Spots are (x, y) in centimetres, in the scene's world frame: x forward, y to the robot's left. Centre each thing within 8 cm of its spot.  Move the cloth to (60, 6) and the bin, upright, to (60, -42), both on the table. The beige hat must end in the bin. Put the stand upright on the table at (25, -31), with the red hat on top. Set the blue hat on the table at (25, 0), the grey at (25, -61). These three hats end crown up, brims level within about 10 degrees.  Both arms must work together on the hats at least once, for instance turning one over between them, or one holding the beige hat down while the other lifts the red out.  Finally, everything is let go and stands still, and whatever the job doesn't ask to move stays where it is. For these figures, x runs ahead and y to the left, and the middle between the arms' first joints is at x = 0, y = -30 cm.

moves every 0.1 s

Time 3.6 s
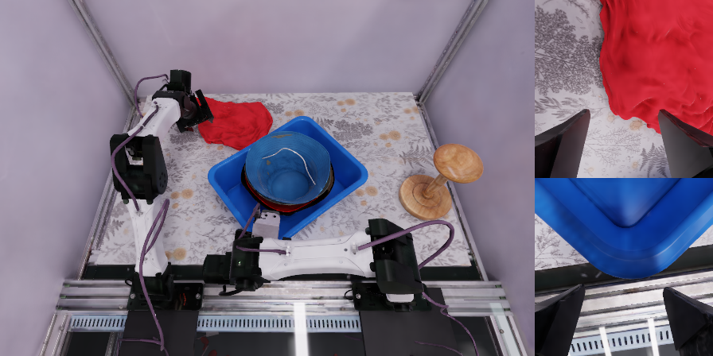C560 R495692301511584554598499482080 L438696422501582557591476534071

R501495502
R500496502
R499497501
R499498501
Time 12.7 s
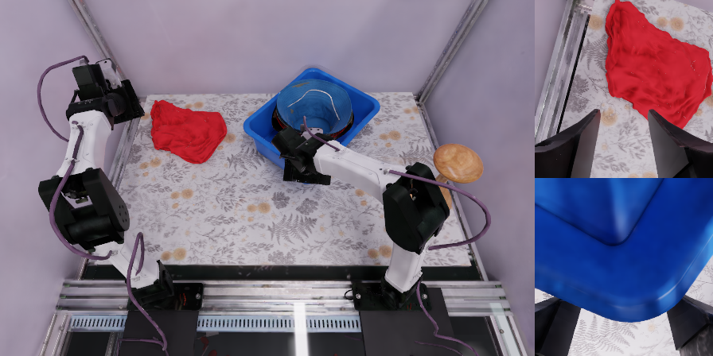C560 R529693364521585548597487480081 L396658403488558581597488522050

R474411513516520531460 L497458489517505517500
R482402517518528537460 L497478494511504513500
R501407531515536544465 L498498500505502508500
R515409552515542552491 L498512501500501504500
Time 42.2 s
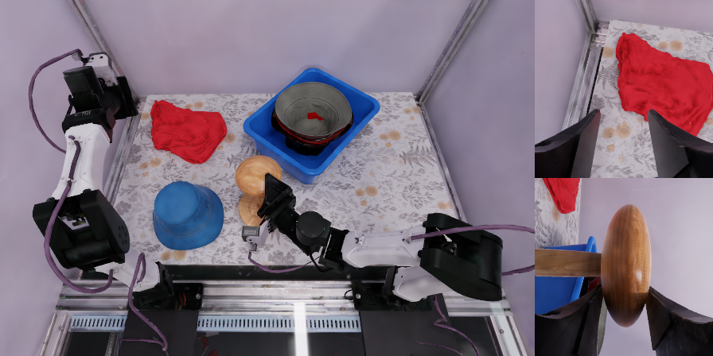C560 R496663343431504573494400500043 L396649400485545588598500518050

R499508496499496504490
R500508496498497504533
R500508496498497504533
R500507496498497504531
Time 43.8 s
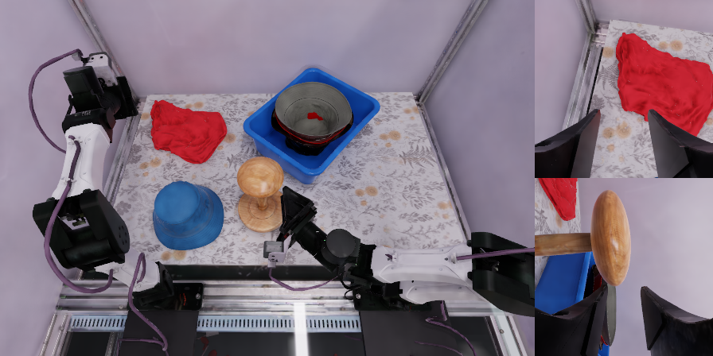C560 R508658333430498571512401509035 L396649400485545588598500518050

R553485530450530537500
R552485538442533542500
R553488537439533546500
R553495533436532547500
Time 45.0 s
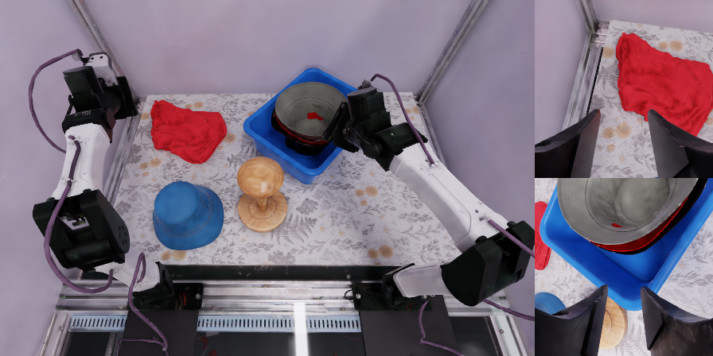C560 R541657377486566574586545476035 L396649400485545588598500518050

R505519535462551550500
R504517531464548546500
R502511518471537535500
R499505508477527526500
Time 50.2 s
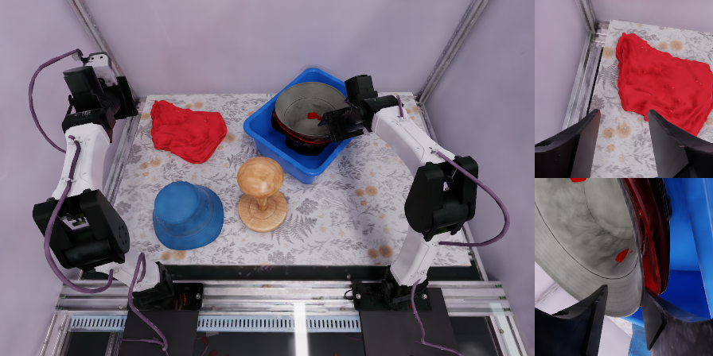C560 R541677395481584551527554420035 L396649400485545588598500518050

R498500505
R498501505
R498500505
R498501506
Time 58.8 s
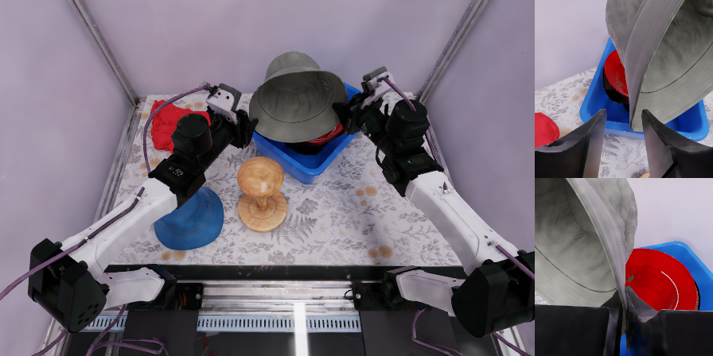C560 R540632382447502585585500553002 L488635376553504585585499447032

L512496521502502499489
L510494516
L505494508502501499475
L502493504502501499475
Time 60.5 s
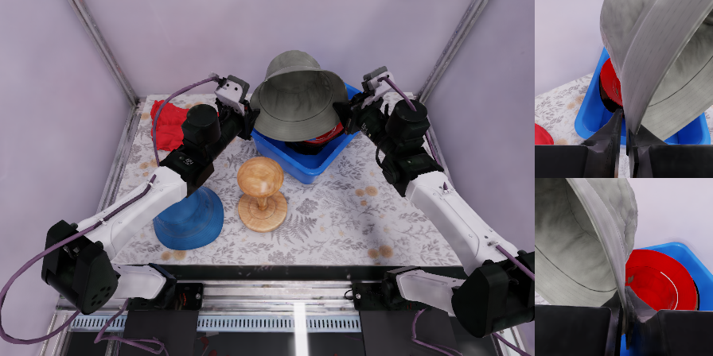C560 R540632382447502585585500553001 L491634381554503584584499446005

R501502500 L499498501
R500502500 L499498501
R500502500 L499498501
R500502500 L499498500
R501502500
R500502500
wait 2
R501502500
hold
R500500500504500500500 L500498500505500500497
R499498500509499500500 L500496500510500500497
R500495500517499500500 L500493500517500500497
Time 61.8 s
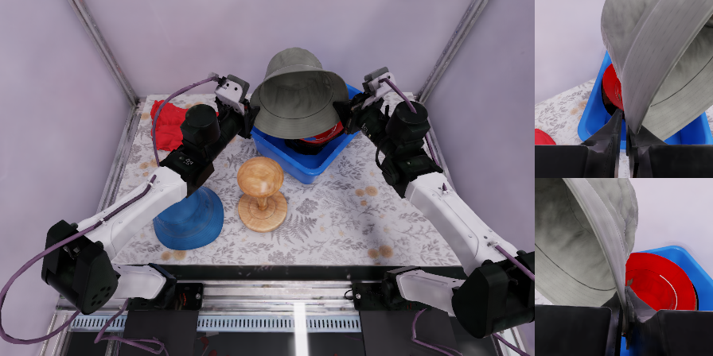C560 R540631382448499585585500552001 L491633381554500584584501446005

R500493500522499499500 L500494499522500500497
R499489500526499498500 L500492498525500500497
R499483500528500498500 L500487498527499499497
R500481501526500498500 L501487498524499499497
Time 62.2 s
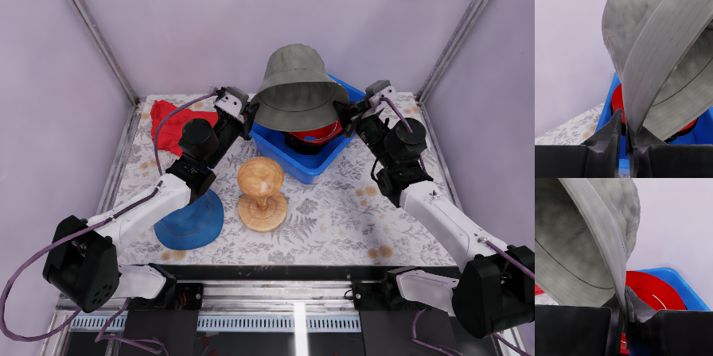C560 R540629382447480583585489552001 L491630382555481581583515447005

R499485502523500498500 L500490498521499499497
R499491501516500498540 L500496498513499500497
R499496501510500498540 L501502497507500500497
R500499501506500499537 L502508498
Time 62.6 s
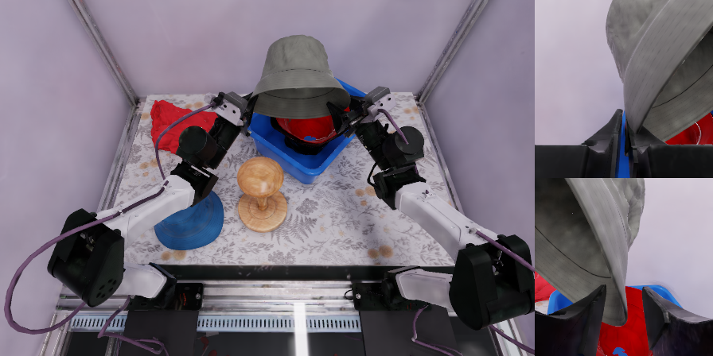C560 R540627382446471579584481550039 L491622381553465577584523452004

R500495501505500500507 L503518500497501500497
R500495501505500500500 L504524501494501501497
R500497501504500500500 L504527501493501502497
R500498501503500500500 L505528502492501502497
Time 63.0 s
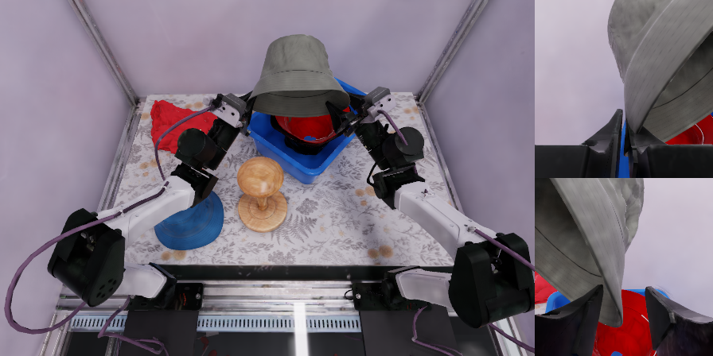C560 R539627382446469578584479550044 L490623381553463576585524453004

L505523502493501501497
L504515501494501500497
L503507500496501500497
R505502496 L501503499
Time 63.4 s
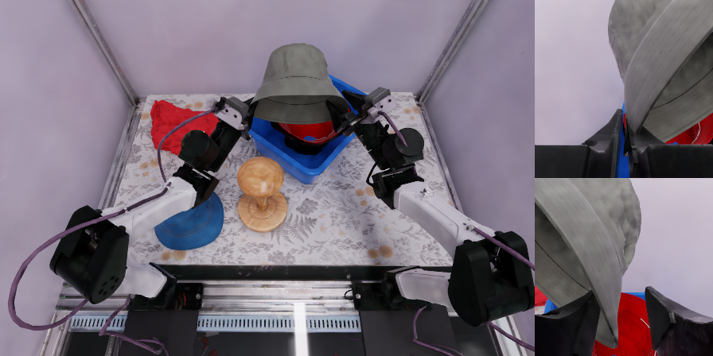C560 R539626382446467578584478550044 L491628382554467578584523451004

R509504493
R522505481
R532501469 L499498499
R541488460499501505490 L507496497503500504498
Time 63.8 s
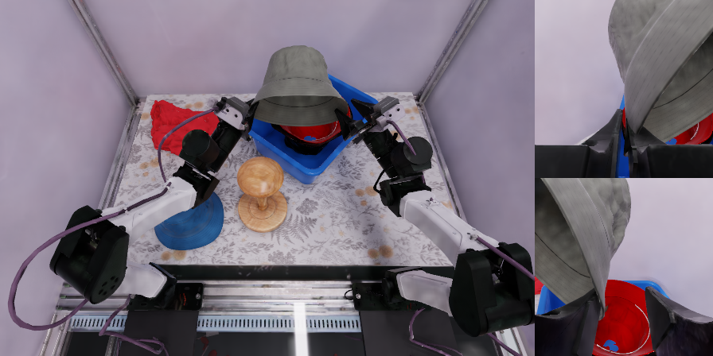C560 R547630377447469579585478548043 L492629381555469578584522450004

R542479457495501509490 L515494494506501508498
R548465463486506516492 L534491490513500520498
R555454469480512522500 L545489491520498531498
R561442472475516527500 L558491492525495542498
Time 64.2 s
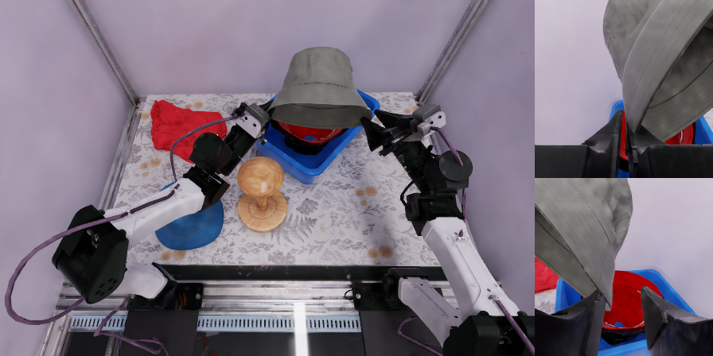C560 R559623366451474583587492548036 L505621374563464569578534447005

R561432473474518530500 L566504493526494550497
R560434471472518531500 L572524493523494554496
R557440469470517532500 L575541493521495557495
R549447469473515530500 L579560491518496556493
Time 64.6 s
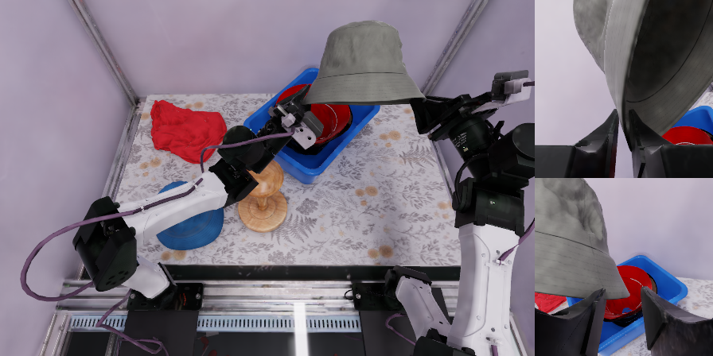C560 R578604359472488595592525530035 L524606367568458560569564466012

R541452471477513528500 L582576491516498556491
R525464476484509522500 L585594489513500555489
R512468479491506516500 L590609486511502555487
R497471483499502509500 L597621481510505556486
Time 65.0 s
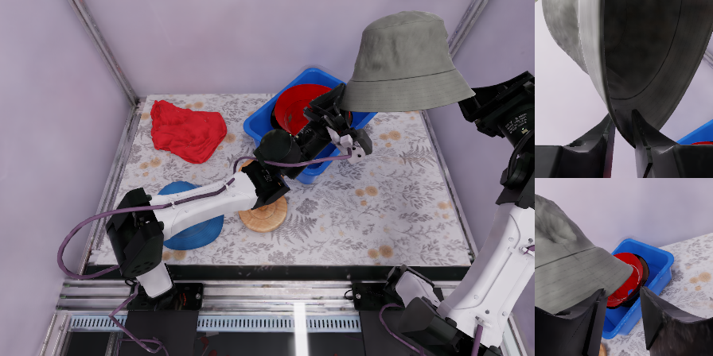C560 R594600355491508599587550504033 L540603362570457557561578484017

R486469485504498504500 L604628474510509557485
R475464485509493500500 L614633464510514558484
R467459484512489497500 L623637452510519560490
R461455483513485496500 L625646442510523561490
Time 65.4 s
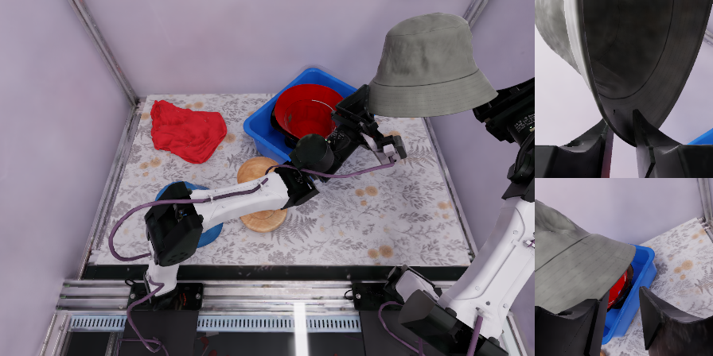C560 R603604355506515599583554487031 L553606365566457561556583498019

R453453483514481495500 L627658434510526564490
R442452483515475495500 L614657432507528563490
R432450482516471494500 L604655432505529563490
R425447481517468493500 L596652431503530564490
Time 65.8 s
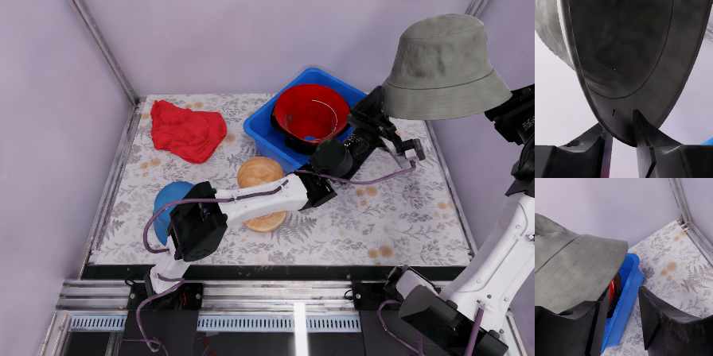C560 R609606356516517597580555477031 L559608365563454563556583504019

R423447481517467493500 L595651431502531564490
R423447481517467492500 L595652432501531564490
R423447481517467492500 L595652432501531564490
R423447481517467492500 L595652432500531564490
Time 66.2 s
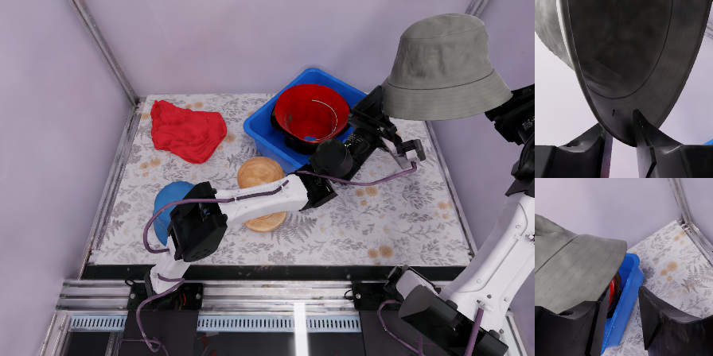C560 R609606356516517597580556477031 L559608365563454563555583506020

R423447481517467492500 L595652432500531564490
R423447481517467492500 L595653432500532563490
R423447481517467492500 L595653433500532563490
R423447481517467492500 L595653433500532563490
R423447481517467492500 L595653433500532563490
R423447481517467492500 L595652433500532563490
R500500500500500500500 L500500500500500500490
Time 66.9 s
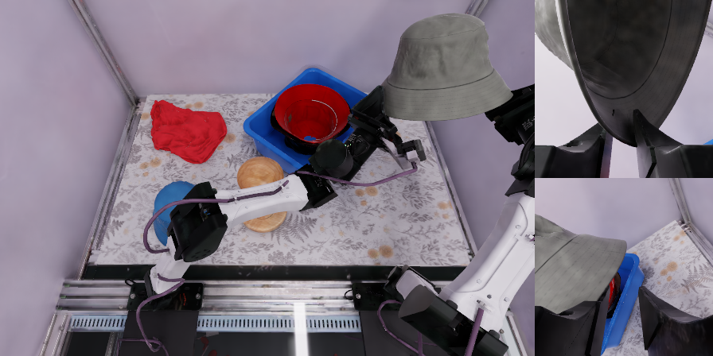C560 R609606356516517597580556477031 L559608365563454563555583506020

hold
R497498500 L504503498
R494492500503498499500 L508502498500501504490
R492488498504498498500 L510504497501502505490
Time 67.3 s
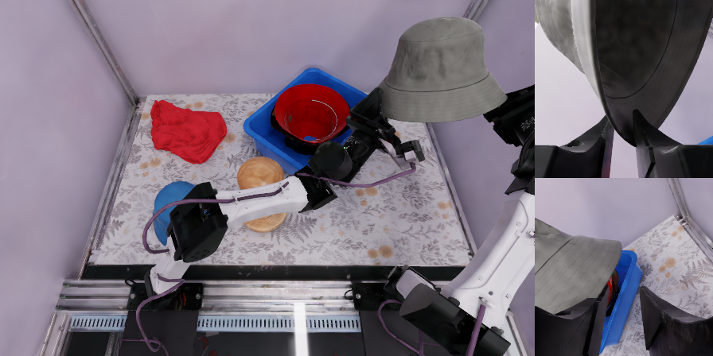C560 R610608357516520597579556475033 L558608365561454564557582505018

R492488498504498498500 L511504496502502506490
R492487497504498498500 L512505496502502507490
R492487497504498498500 L512505496502502507490
R493487497504498498500 L512506496501502507490
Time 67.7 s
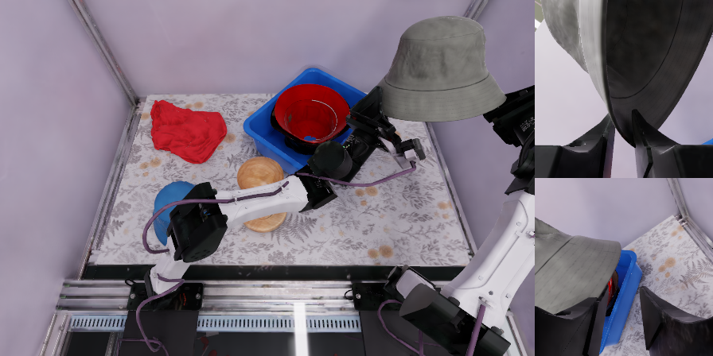C560 R610608357516520597579556475033 L558607365560452564558581506017

R492488498504498498500 L512509496501502508490
R493489498503497498500 L512511497501503508490
R493491498502497499500 L512512497500503507490
R493492499502497499500 L512512497500503507490
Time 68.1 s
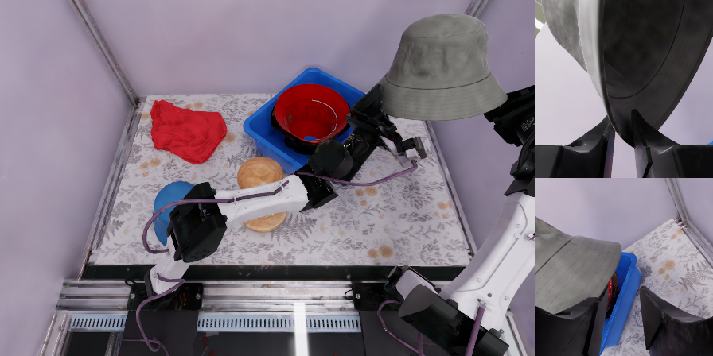C560 R610607356517519597579556475033 L558606365560452564558581507016

R493492499502497499500 L511512497500503506490
R494493500502497499500 L511512497500503506490
R494494500502497500500 L511512497500503506490
R494495500501497500500 L511512497500503506490
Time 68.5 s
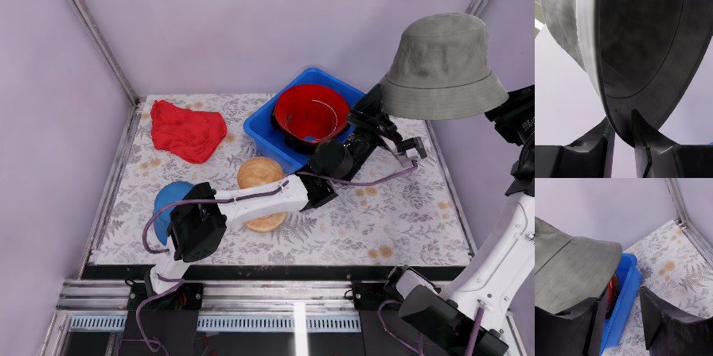C560 R610606356517518597580555476033 L558606365560452564558581507016

R494496500501497500500 L510512497500503506490
R494496500 L510512498500502506490
R495499500 L510512498500502506490
R495499500 L509512498500502506490
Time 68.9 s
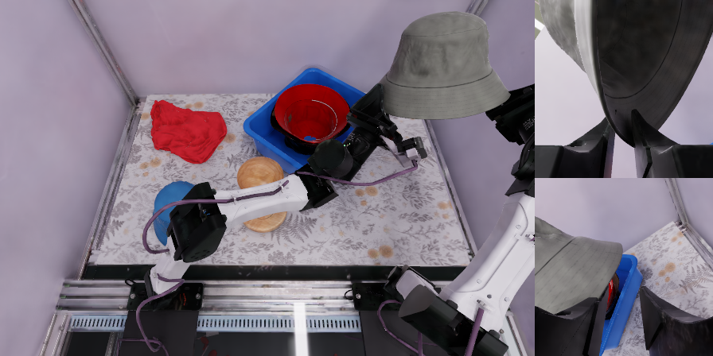C560 R610605356517517597580555476033 L558605365560452563558581507016

R495500500 L510512498500502506490
R495500500 L510513498500502506490
R495500500 L510513498499503504490
R495500500 L509512498499503503490
R495500500 L509512498498504499490
R495500500 L509512498497505495490
R495500501 L509512498496506490490
R496502501 L509511498495507486490
R496503501 L508510498495507483490
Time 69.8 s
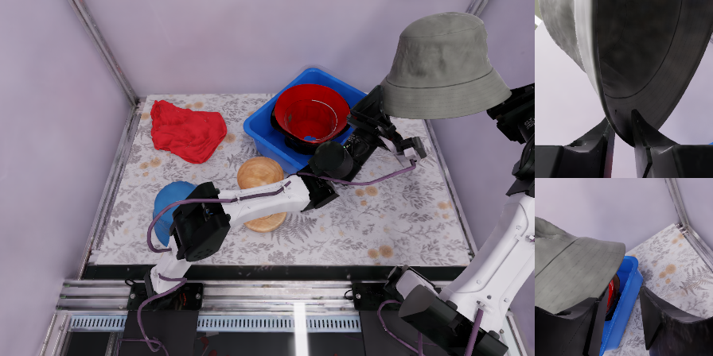C560 R610604356517516597580555477033 L559607365559450563563578503016

R496505501 L506506496494507482490
R496505501 L504501495495507480490
R496506501499498502500 L501496494495507479490
R496507501499498502500 L499492493495506477490
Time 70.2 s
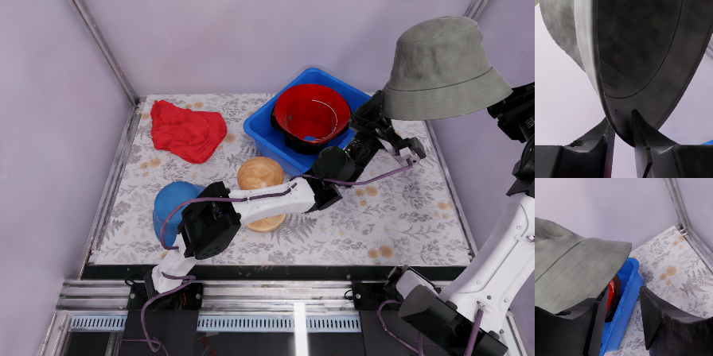C560 R610603356517515597581555477033 L561612367557447563570571496016

R496508501498498502500 L497489492495506475490
R497510501497498502500 L495486491496505475490
R501511502497500502500 L493484490496505475490
R507513502496502502500 L492483488497504477490
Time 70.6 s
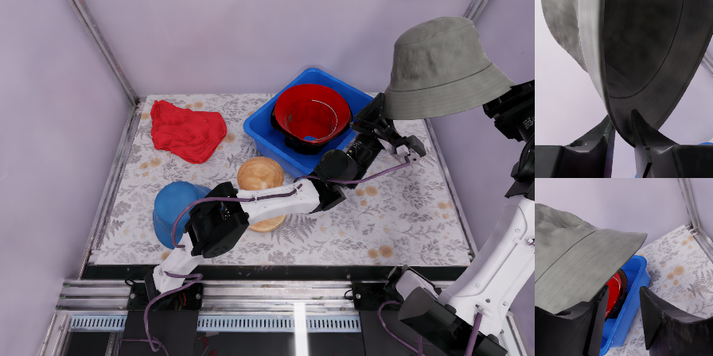C560 R606602356512513598582555483033 L562614368554445564576564491016

R509513502496504502500 L490481488498504478490
R510513502496504502500 L489477488499503480490
R510513502496504502500 L487475488500502481490
R509513502496504502500 L486474488501501482490
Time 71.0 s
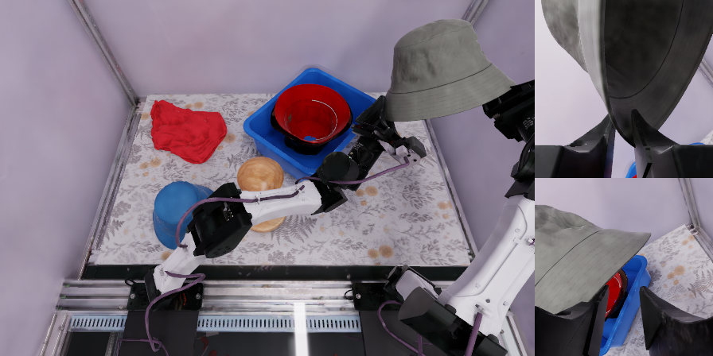C560 R606602356512513598582555483033 L563616368553446565578562488016

R509512502496504502500 L486474488501501482490
R509511501497504501500 L486473488501501482490
R508509501497503501500 L485472489502501482490
R506507501498502501500 L484471491503501484490
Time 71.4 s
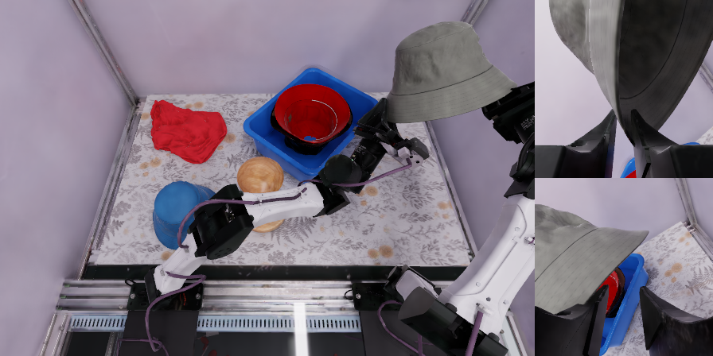C560 R608604356513516598581556480033 L564615366551445566580559487014

R504503501 L484473493503501485490
R503502500 L485478495503501488488
R502501500 L487482497503500491489
L490486498502500493491
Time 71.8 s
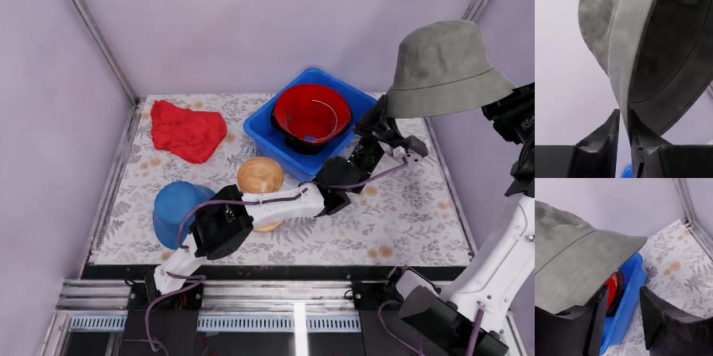C560 R608605356514517598580556479033 L562611365547439564584552487009

L492490499502500496492
L495494500501500498493
L496496501500500499494
R501498500 L498498502500500500495
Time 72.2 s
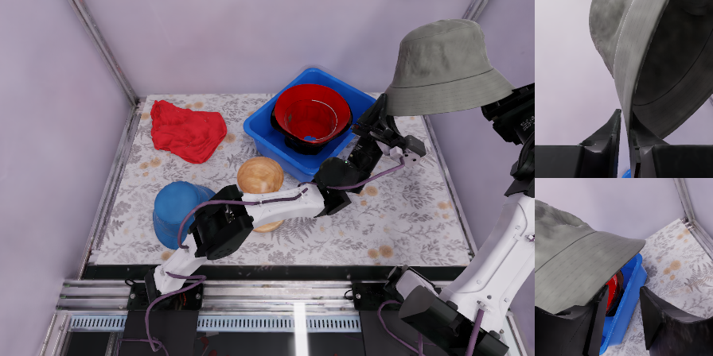C560 R608606356514517598580556479033 L561610364545437563586549488007

R501498500 L498499502
R501498500 L498499502
R501498500 L498499502
R500498500 L498499502
R500497500 L498499502
R500497500 L498499501
R500497500 L499499501
R500498500
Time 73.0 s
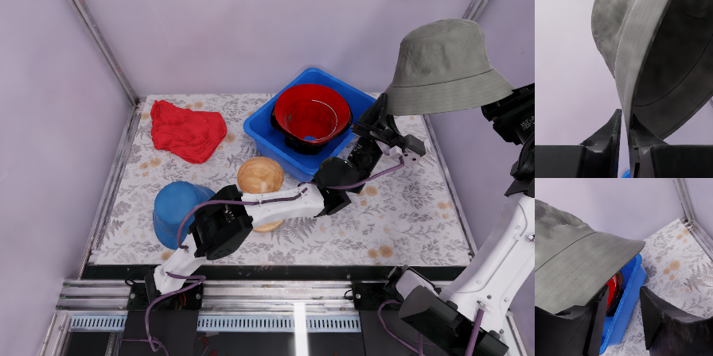C560 R608606356514517597580556479033 L561609364545437563587549488006

R500498500 L499501502
R500498500 L500502502
R500498500 L501503502
R500498500 L501504502
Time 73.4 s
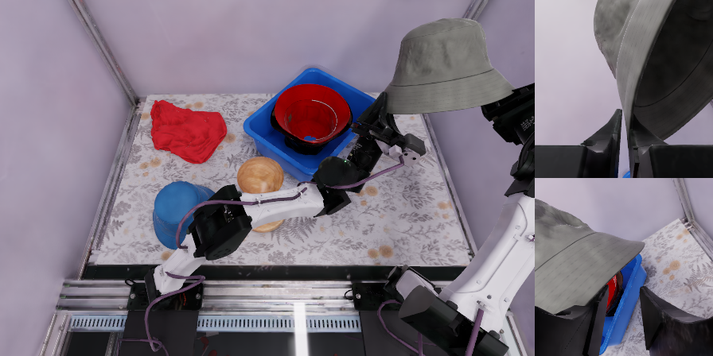C560 R608606356514517597580556479033 L560608364545436563587548488005

R500498500 L501504502
R500498500 L501504502
R501498499 L501504502
R502499498 L501504502
R503501495 L501504502
R504503493 L501504502
R505504490 L501504502
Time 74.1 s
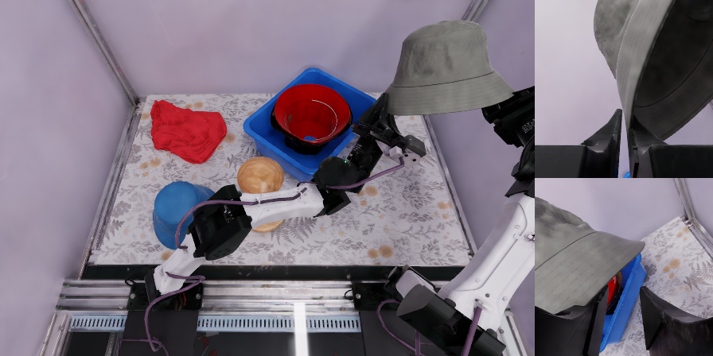C560 R609607355513518597580557479033 L561609363546437562586550487005

R506502488 L499502502
R509500485 L497501503
R511499482 L496501503499497499497
R514499480 L496501504499497499497
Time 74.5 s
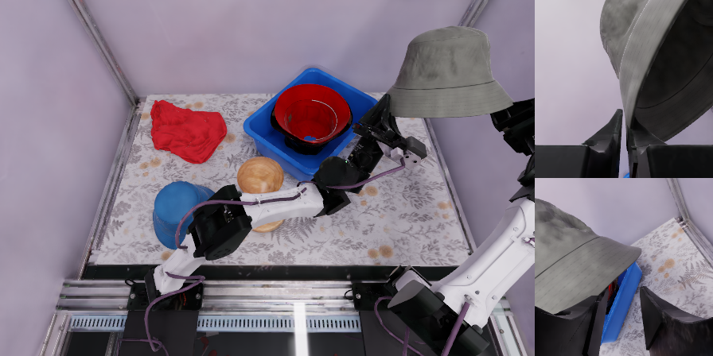C560 R613608352514517598580557479033 L562609363548437561585551486004

R514501478 L496501503499497498498
R511502480 L495500503499498498498
R509504482 L495499502499498497498
R504505487498497501500 L494497502499498496498
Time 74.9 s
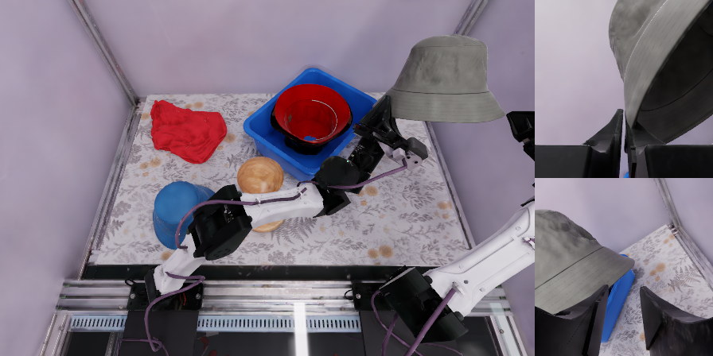C560 R619606345516513598581554479033 L562611364549439562583553487003

R502506491497498503500 L494495501499498495498
R499507495497499504500 L494495501500499495498
R498506497497499505500 L495495500500499496498
R498506497497500505500 L496494499501500496498
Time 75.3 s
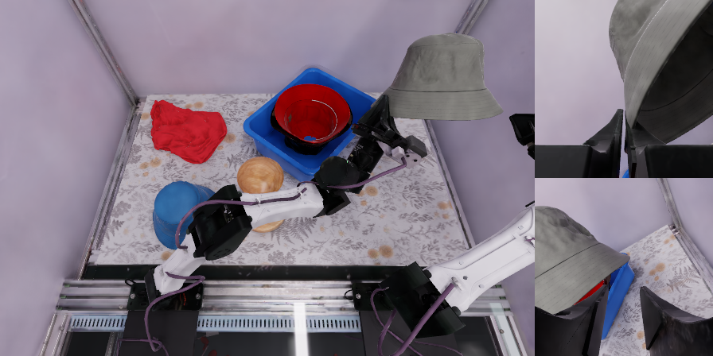C560 R619606344513513598583553482033 L561611364547439564585552488003

R499506497497501505500 L498495499501500497498
R500507497496502505500 L499496499
R500506497497502505500 L500497499
R501506498497502504500 L501498500
